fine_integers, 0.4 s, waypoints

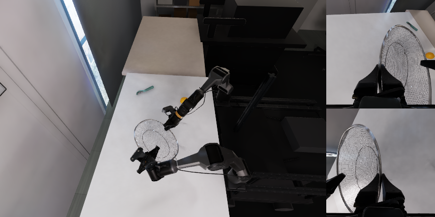R 395 64 107, 50 18 -85, -55 -69 -47, 7. L 497 247 106, 31 -62 -72, -56 -74 38, 6. Camera 371 617 1001, 5 -62 -78, -100 -9 0
39493,6382,10697,-25250,9901,-5805,704,49684,24692,10601,24104,-6307,6655,641

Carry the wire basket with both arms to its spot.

37694,14125,10595,-26206,3808,-4165,130,38286,35072,10271,25836,-279,8549,36
